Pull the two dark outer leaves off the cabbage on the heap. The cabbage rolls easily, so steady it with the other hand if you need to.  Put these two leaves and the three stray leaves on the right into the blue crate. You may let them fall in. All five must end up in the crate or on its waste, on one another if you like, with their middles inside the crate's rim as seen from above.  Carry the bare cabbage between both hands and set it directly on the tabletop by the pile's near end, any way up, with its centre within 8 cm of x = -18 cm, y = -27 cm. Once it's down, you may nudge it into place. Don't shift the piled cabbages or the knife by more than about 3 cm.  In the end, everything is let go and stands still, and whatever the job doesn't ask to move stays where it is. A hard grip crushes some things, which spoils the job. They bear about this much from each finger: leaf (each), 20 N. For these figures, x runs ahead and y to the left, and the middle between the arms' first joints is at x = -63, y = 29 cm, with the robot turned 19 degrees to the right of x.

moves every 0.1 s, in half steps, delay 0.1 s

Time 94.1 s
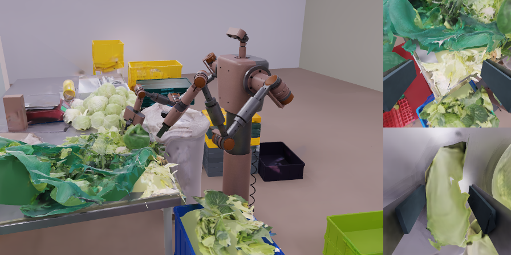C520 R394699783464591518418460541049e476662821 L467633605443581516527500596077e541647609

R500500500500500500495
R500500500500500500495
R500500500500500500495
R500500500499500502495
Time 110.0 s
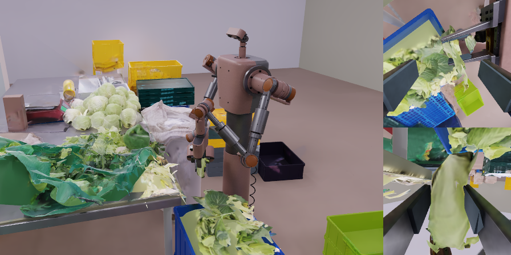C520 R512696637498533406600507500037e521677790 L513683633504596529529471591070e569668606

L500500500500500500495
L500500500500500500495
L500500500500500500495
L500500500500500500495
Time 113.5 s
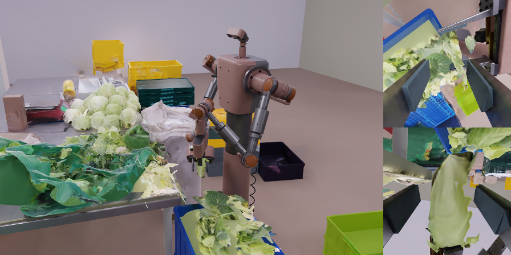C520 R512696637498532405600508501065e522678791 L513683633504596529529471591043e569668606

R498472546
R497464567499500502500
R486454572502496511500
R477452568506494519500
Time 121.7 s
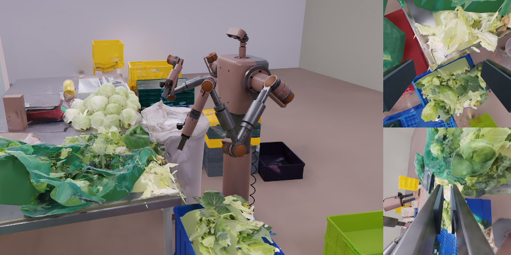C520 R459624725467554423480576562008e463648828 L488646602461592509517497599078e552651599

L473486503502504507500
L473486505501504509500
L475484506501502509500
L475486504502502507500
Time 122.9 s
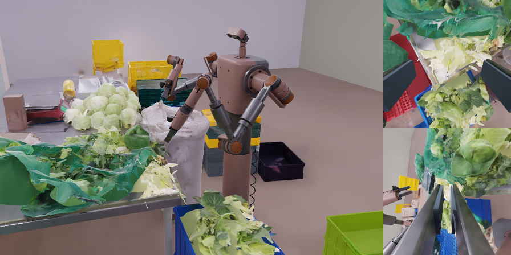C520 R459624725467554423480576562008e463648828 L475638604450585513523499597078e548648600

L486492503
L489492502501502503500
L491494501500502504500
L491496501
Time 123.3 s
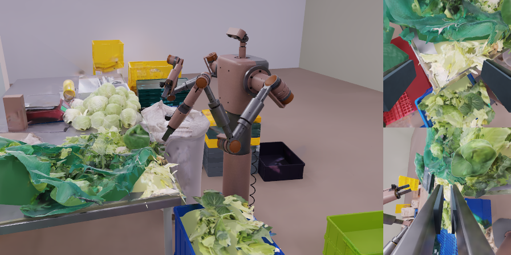C520 R459624725467554423480576562008e463648828 L472637604448584514525500597078e547647601

L491496501
L493496502501500503500
L495496502
L496496500
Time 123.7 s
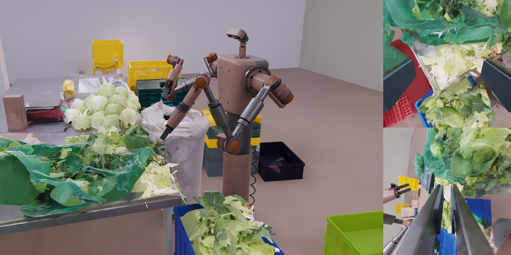C520 R459624725467554423480576562008e463648828 L471636605447583514525499597078e546647601

L494496500499502502500
L494498500
L496498500
L496498500
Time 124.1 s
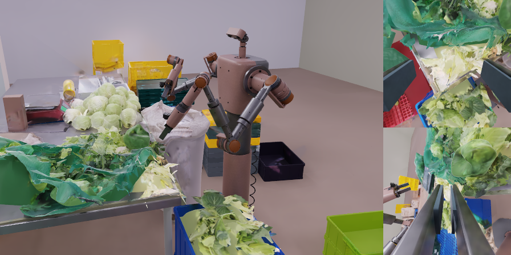C520 R459624725467554423480576562008e463648828 L470635605446583515526500597078e546647601

L496496500501502503500e494502511
L495498502e494502511
L495498502
L496498500
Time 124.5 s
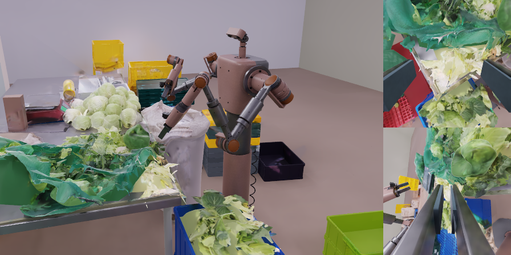C520 R459624725467554423480576562008e463648828 L469635605445582516527500596078e545647602

L496498500
L496496500499500502500
L496498500
L496498500
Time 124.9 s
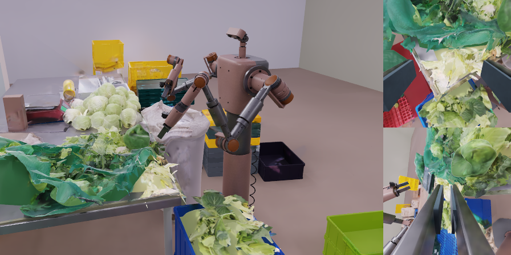C520 R459624725467554423480576562008e463648828 L468634605444582516527500596078e545646602

hold
hold
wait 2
R494496498e502502501
R475488493497502503500e501502498
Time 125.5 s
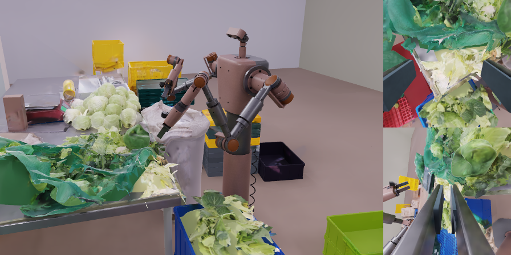C520 R459624725467554423480576562007e463648828 L468634605444582515527500596078e545646602

R445474488493504506500e500500494
R416464484493508508500e499498487
R391458483493512508500e498494478
R369458486494514511500e497494473
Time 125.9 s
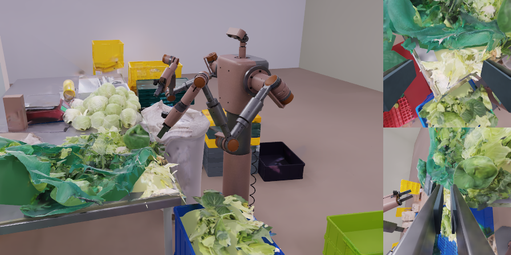C520 R443618722461550423478577560007e463648825 L468634605444582515527500596078e545646602

R347460493496516511500e498492471
R331470502500518513500e498492470
R321486513503518514500e499490468
R315506522508518514500e500490466
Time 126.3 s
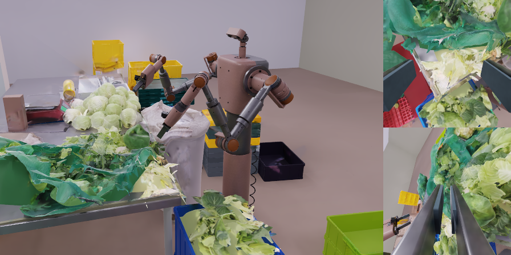C520 R409612722447545428476574563007e463647819 L468634605444582515527500596078e545646602

R316526530515520512500e499488461
R324550538522518510500e500486460
R338574541526514510500e501488462
R354598542530510507500e503488463
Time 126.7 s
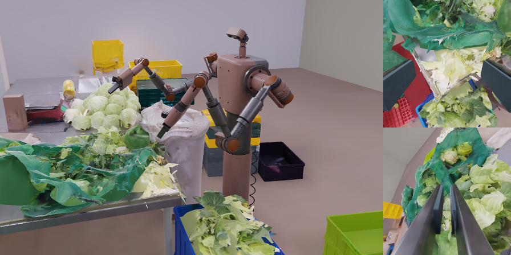C520 R372621730434548442477560576007e463644812 L468634605444582515527500596078e545646602

R377618538535506504500e503488463
R400632534538502501500e503486463
R424640527541496498500e502484465
R447642521539490497500e504486467
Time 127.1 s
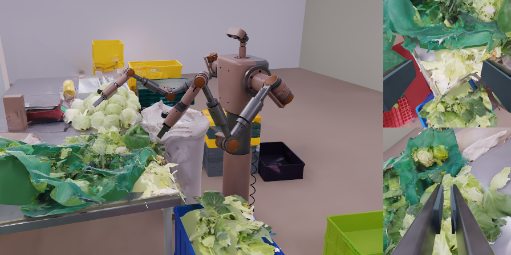C520 R350647738432561458476535590007e463642805 L468634605444582515527500596078e545646602

R469636514539486497500e505488470
R486630508536484496500e503488474
R497616501532484495500e503488475
R507602498527484495500e503488480
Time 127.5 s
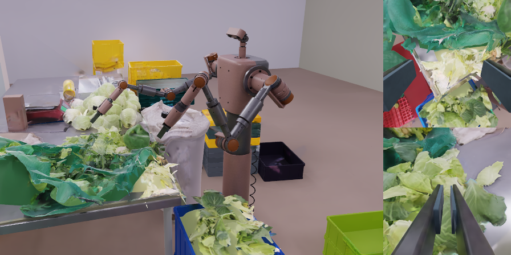C520 R346673741437572469466511593007e464640800 L468634605444582515527500596078e545646602

R510580495523484496500e502492484
R511558493516488497500e502494488
R508532496509494499500e503498492
R503512499e501498496
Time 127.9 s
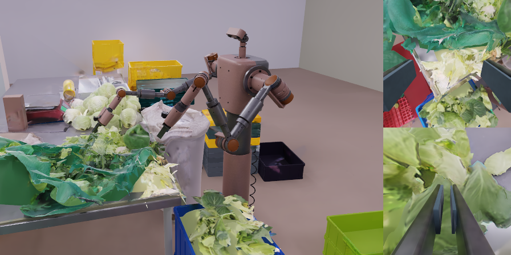C520 R348685740441576473458500591007e464639797 L468634605444582515527500596078e545646602

hold
hold
hold
hold
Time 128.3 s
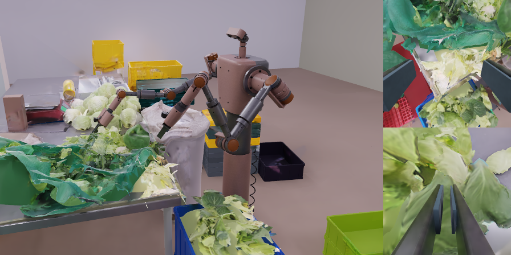C520 R348686740441576473458499591007e465638797 L468634605444582515527500596078e545646602

R501504496
R503508492
R502510490
R502510490
R502510490
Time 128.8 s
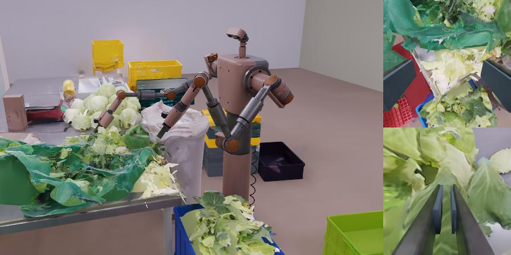C520 R348688738441576473457499591007e465638796 L468634605444582515527500596078e545646602

R502508490
R503508492
R501510496
R501514498
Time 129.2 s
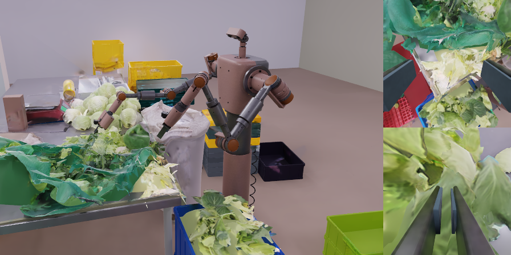C520 R348689737441576473457499591007e465638795 L468634605444582515527500596078e545646602

R500514500
R500514500
R500510500
R500512500
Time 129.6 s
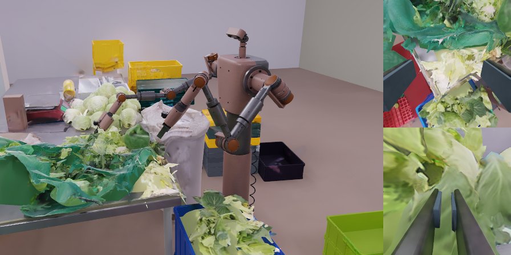C520 R348691736440575472457500590007e465638795 L468634605444582515527500596078e545646602

R500514500
R502512501
R502512501
R500514500
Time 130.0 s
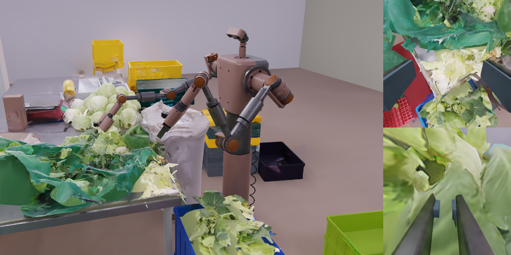C520 R348692735440575472457500590007e465638795 L468634605444582515527500596078e545646602

R500500500
R500500500
R504516501
R502508501
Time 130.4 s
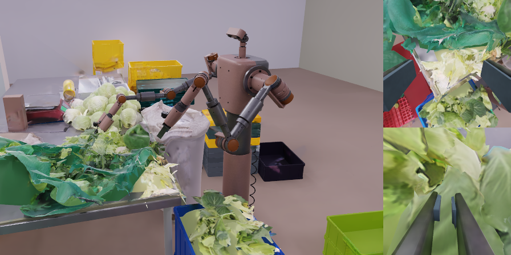C520 R347692735440575472457500590007e465638795 L468634605444582515527500596078e545646602

R504506506
R507506511
R508508514
R508508514
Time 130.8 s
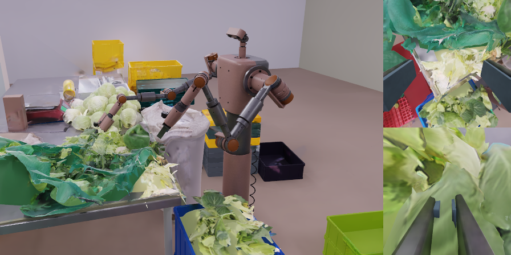C520 R348692736440575472458500591007e466639796 L468634605444582515527500596078e545646602

R508510514
R509510516
R509510516
R509512516
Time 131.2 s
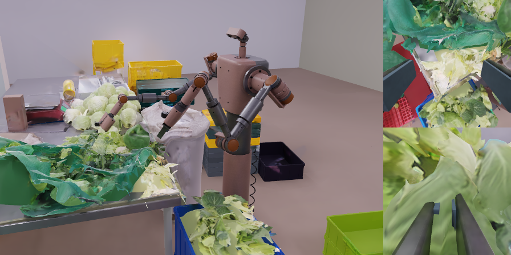C520 R349692738440574472458501591007e467643797 L468634605444582515527500596078e545646602

R511512517
R511512517
R507496511
R506482507
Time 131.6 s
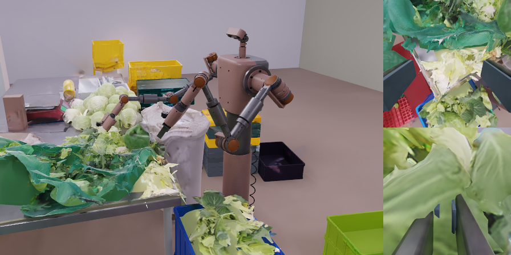C520 R351694741440575472458500591007e469646798 L468634605444582515527500596078e545646602

R506462507
R506446507
R503462503
R500488500
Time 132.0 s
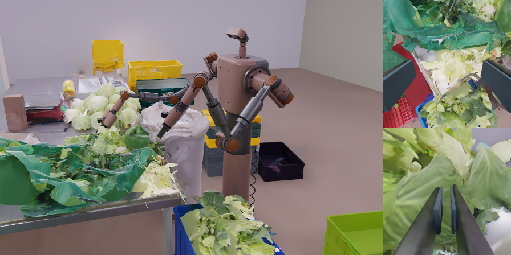C520 R352686742441576472457500590007e469646799 L468634605444582515527500596078e545646602

hold
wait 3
R502500505496508499500
R505502510494514498500
R509504516491524495516
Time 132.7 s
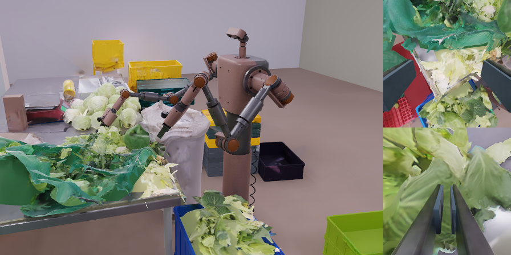C520 R352687744440576474462502593007e470647798 L468634605444582515527500596078e545646602

R512506519488532491516
R514506520488532491517
R513506522490532492512
R511508521490534492517
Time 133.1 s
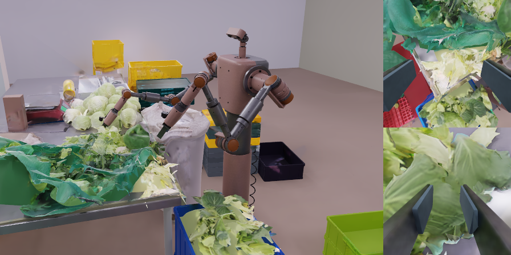C520 R354688749439577482486512598035e472649797 L468634605444582515527500596078e545646602

R511506521488534491513
R513506522488532491516
R512506519490530492512
R507504511493518495500
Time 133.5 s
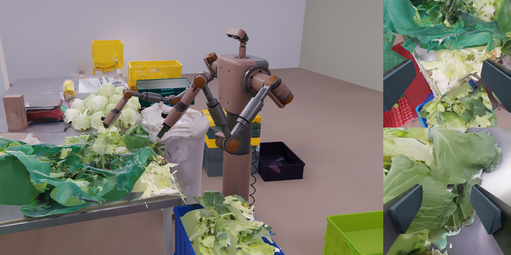C520 R357690753441580490512521597060e473650796 L468634605444582515527500596078e545646602

R505502508495514496512e497502508
R507502511495518496512
R506502513495518496500
R505502510495514496500
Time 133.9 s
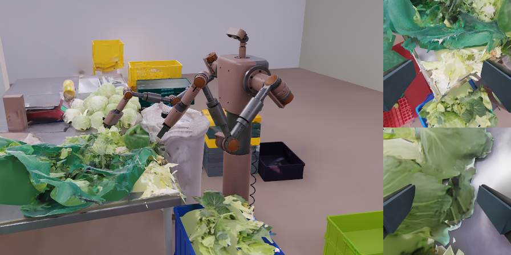C520 R359691755443582494524524594072e473650796 L468634605444582515527500596078e545646602

R505502508495514496506
R505502510495516496506
R504502508496510499500
hold
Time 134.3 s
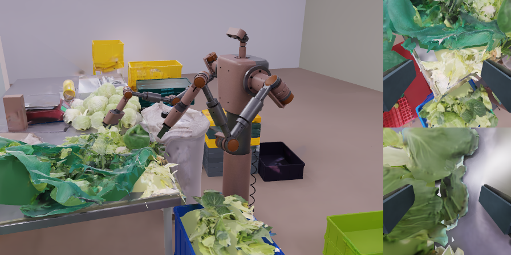C520 R359691757444582496533527591077e473649796 L468634605444582515527500596078e545646602

hold
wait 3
R501504498
R499510497
R501512498
